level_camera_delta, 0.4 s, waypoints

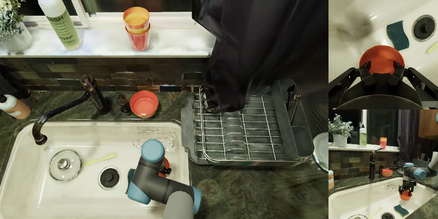R -40 949 188, 0 100 0, -88 0 47, 71. Camera 823, 0 89 45, 100 1 0

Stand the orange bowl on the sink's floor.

R498554517500494500513
